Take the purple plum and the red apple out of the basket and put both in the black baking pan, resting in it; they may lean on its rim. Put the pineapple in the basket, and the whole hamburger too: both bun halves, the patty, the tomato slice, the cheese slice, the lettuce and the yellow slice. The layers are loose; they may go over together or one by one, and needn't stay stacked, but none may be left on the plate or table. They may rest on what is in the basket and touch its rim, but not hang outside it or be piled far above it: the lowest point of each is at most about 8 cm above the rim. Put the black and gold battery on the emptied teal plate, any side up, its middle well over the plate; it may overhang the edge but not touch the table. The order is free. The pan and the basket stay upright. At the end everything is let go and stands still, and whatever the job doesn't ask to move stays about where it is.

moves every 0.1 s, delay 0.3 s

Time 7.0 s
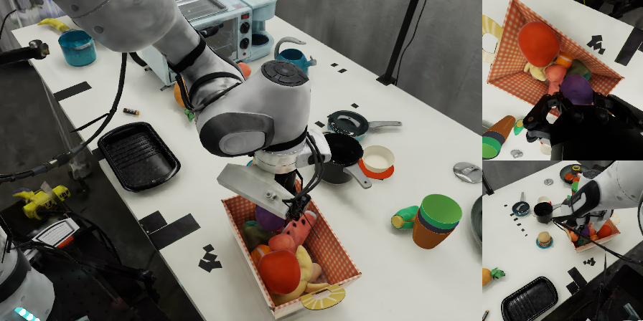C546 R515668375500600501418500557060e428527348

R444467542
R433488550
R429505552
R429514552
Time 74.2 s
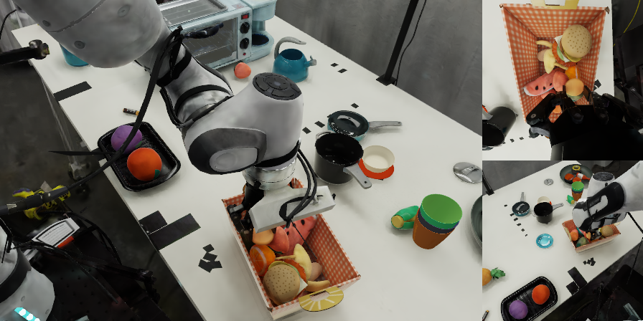C546 R509673364496600499407496463046e430526340

R508496500501498497490
R508496500501498497490
R508496500501498497490
R508496500501498497490
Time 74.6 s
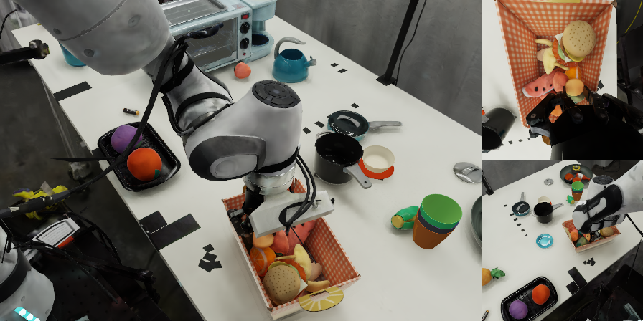C546 R509675365497600499407497463046e432527341

R507496500501498497490
R505497500
R503497500
hold
R499498501
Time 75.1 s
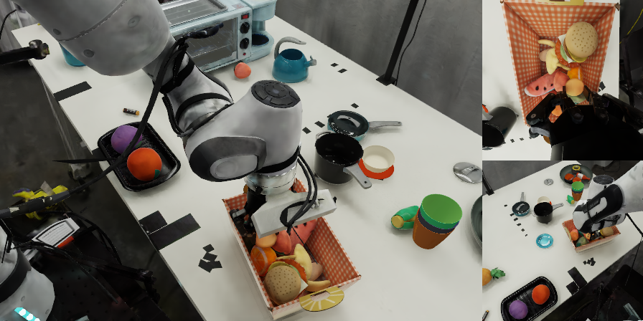C546 R511674365499600500408499461046e432527340

R498499501
R498499501
R498499501
R498499501
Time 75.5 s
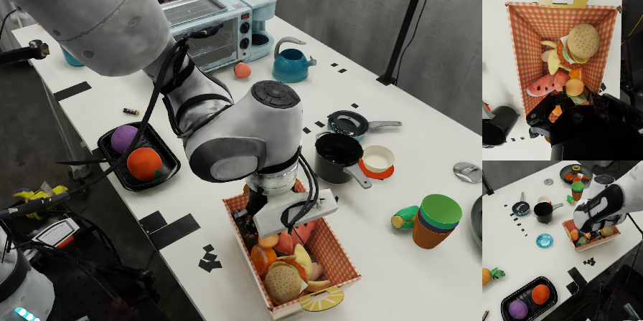C546 R512674364500600500408500461046e432527340

hold
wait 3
R499499499499501500514
R499499499499501500509
R499499499499501500509
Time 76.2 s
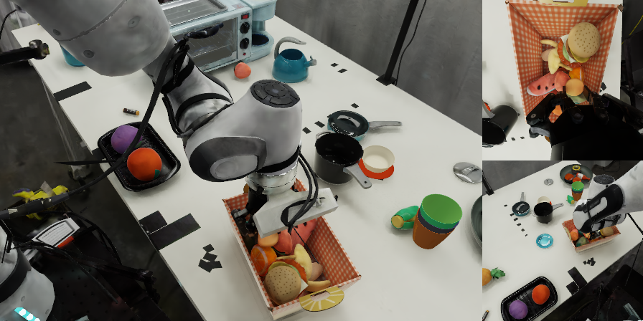C546 R511674365500600500408500461046e432527340

hold
hold
hold
hold
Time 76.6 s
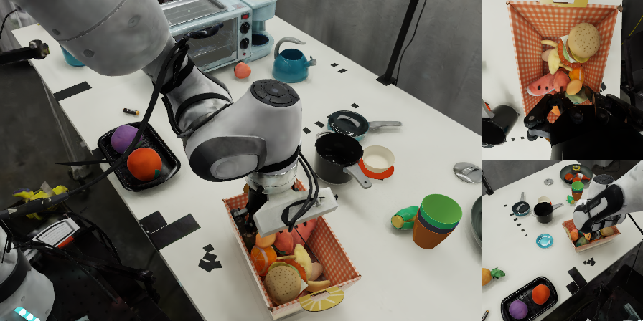C546 R512674365500600500408500461055e432527340

hold
hold
hold
hold
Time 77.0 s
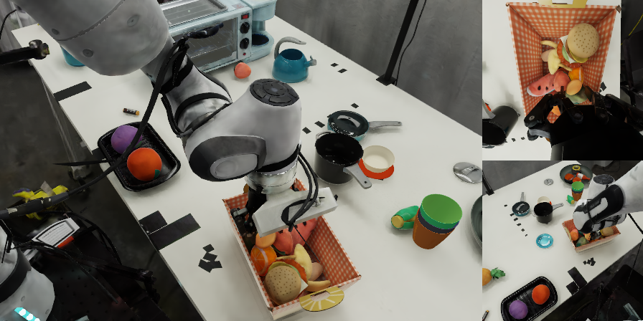C546 R511674365500600500408500461055e431527340

hold
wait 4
R499494500
R500488500
R499471502500499500500
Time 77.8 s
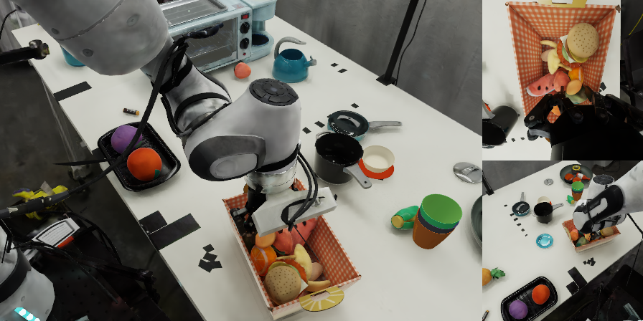C546 R511674365500600499408500461055e431527340

R498456504
R488445518501496500500
R478439533502494500500
R462453554503488500500
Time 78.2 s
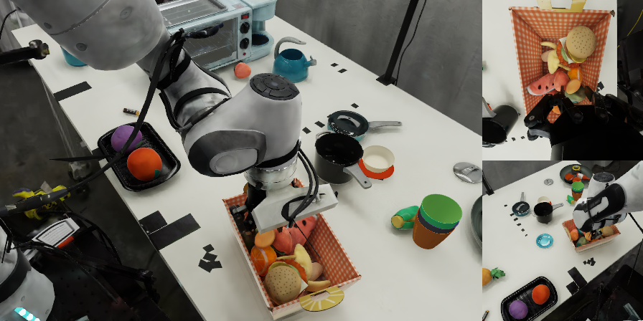C546 R511669364500600498408499461055e426525340

R450470566503484500500
R441491571502483501496
R439505571502484501500
R441513570502486501495
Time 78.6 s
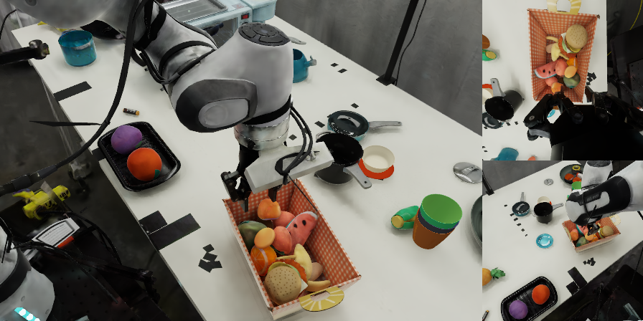C546 R504654376500600498411499454055e414521341

R444515571502487501500
R448516573503487500500
R450516575504487499500
R450518577504487500500
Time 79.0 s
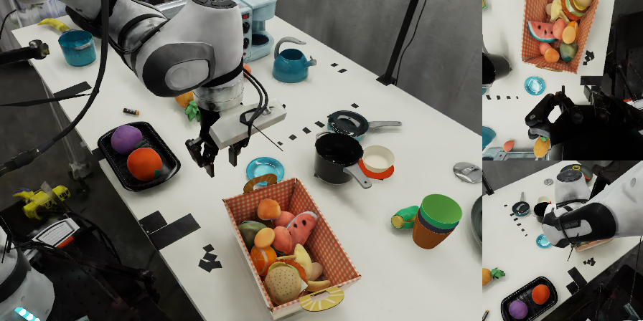C546 R484655397499600497421497439049e407520344

R451521578504487500500
R452522579503487500500
R453522582503487501500
R453522585503487502494
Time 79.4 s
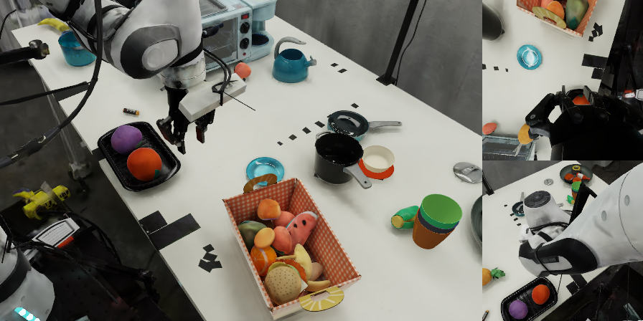C546 R467658417500600497430498428049e406520348

R452522587504487502494
R451523589504487503494
R450524589504487503500
R449524590503487504500
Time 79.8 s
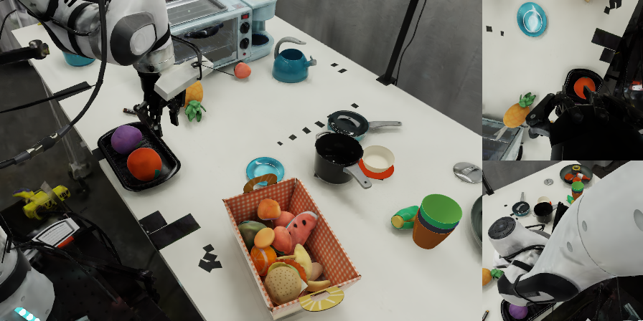C546 R450663436502600496441499419043e411523356

R448524590502487504500
R448525588501487505500
R448525587501487504500
R455528578501489504500
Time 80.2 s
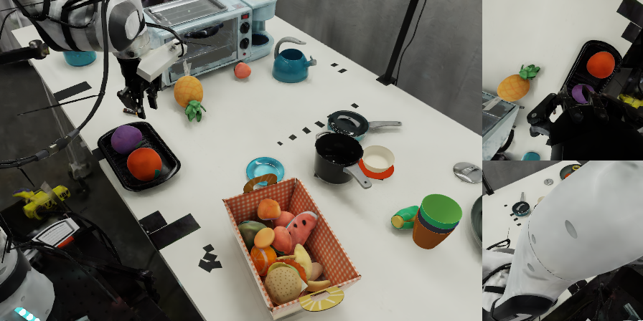C546 R434667458503600499454501411042e417529367

R462532569500490504500
R477532551500494504495
R488531537500497503495
R497524524
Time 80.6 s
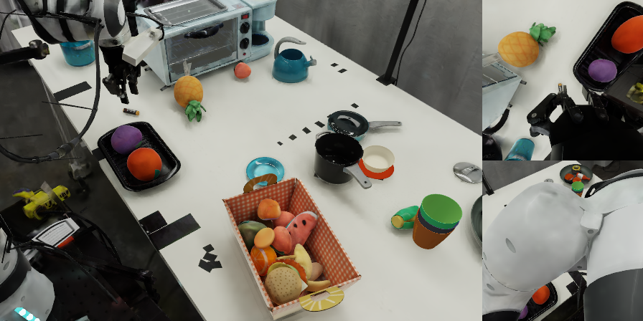C546 R418672478502600500466501406042e420538380

R501516517
R500509514
R500505513
R499504512
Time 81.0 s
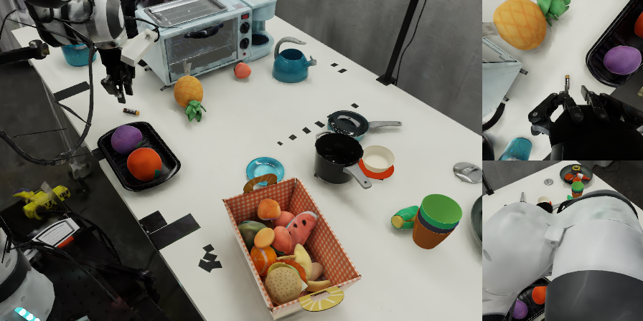C546 R416678484501600499469499405037e421545387

R498505509
R498505506
R499504503
R499502501
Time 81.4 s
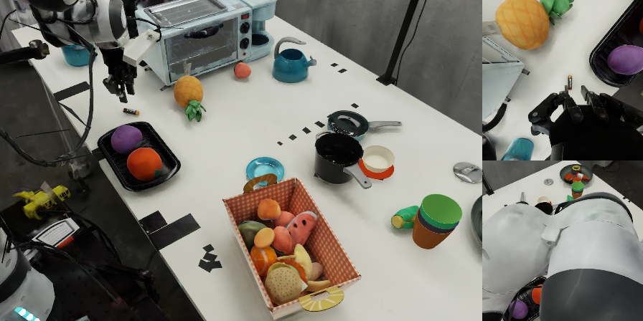C546 R416679486501600500469500405037e422547388

hold
R500498499
R500498499
R500498499
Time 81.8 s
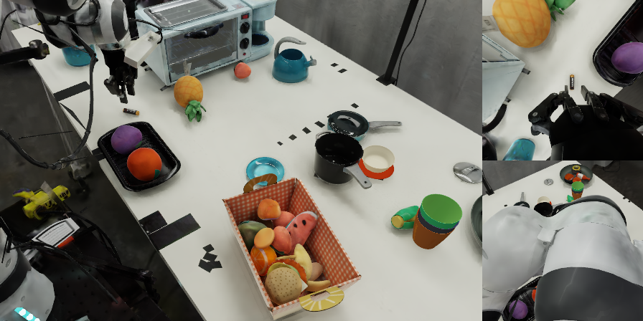C546 R415680487500600500468499405037e423548389

R500498499
R500498499
R500498499
R500498499
R500498499
R499504498
R499509498
R498521497500498500500
R497532496
R498536497
R498535500501499501500
R499529503
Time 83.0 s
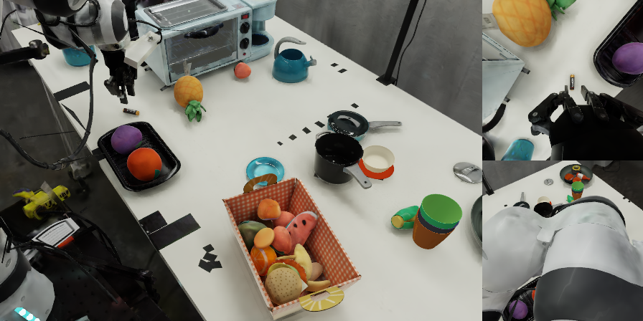C546 R415682486500600499470499405037e423549390

R500524506503501501500
R500517508503501501500
R500512508503502501500
R500509508503502500500
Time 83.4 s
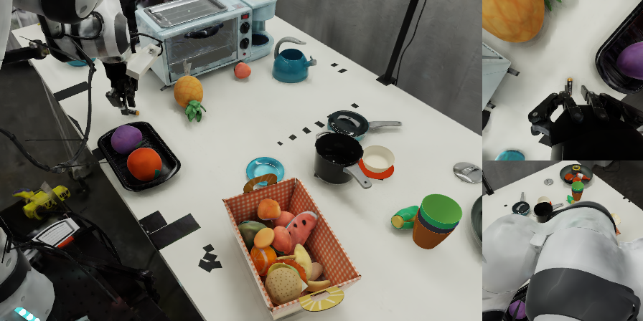C546 R415690484500600497472497404037e424553392

R500507508503502500500
R500507507503502500500
R500507507503502500500
R500507505502501501464
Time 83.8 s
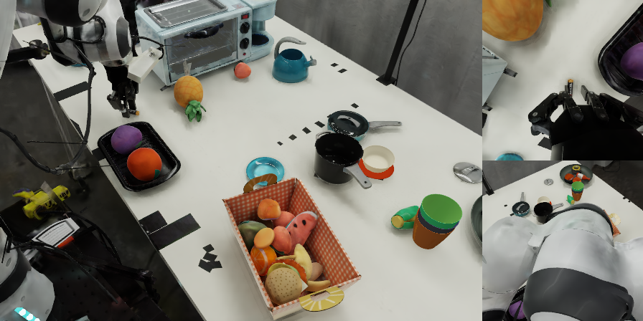C546 R415691484500600497472497404037e424554393

R500506504502501501464
R500503502501501500466
R500501501500500500476
R500499500500500500486
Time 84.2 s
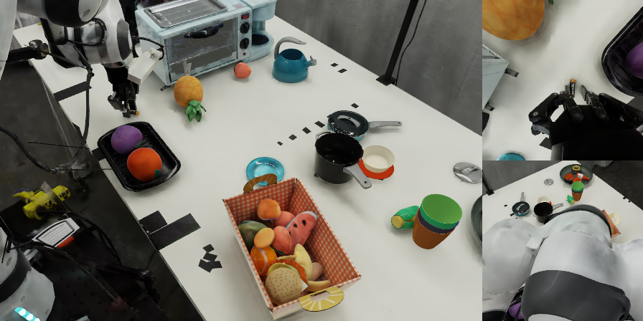C546 R415693486500600499471499404030e424554394

R499499499500500500487
R500499499500500500487
R500499499500500500487
hold
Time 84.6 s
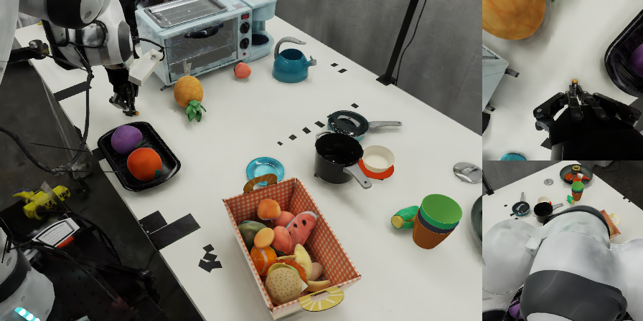C546 R415693486499600500471500404014e424555394

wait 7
R500493499
R500487499
R502470498
R504454496
R519442483
R534436469
R553448453497499501490
R565462442497499501490
R570478435497499501490
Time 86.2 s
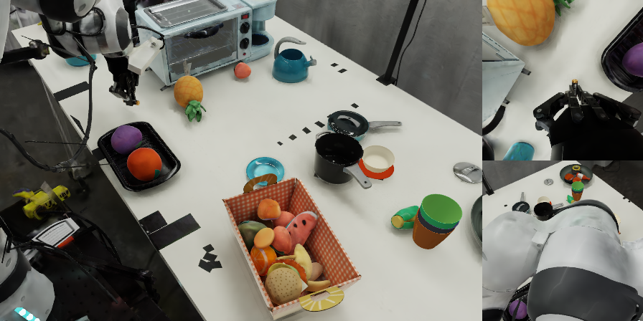C546 R419681488500600503470503405014e425549388

R569488434497498502490
R567493437498498503490
R565494441499498503490
R565493445500498502490
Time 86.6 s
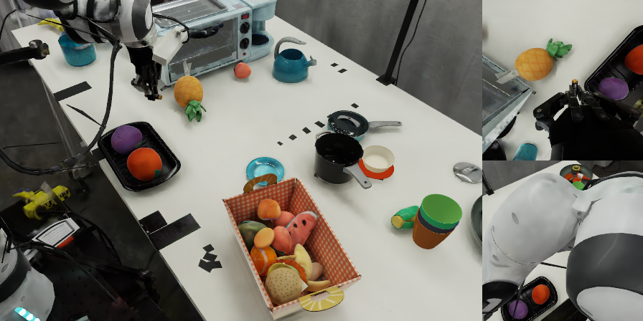C546 R443672474502600501469501405014e428540377

R565493446
R566493447
R567493448
R568493449
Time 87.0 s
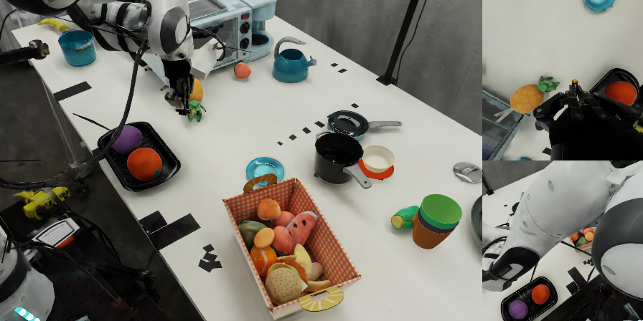C546 R466672458501600499470499405014e433537368

R568493450501498502490
R569498452502498502490
R570504454502499502490
R560521463501499503490
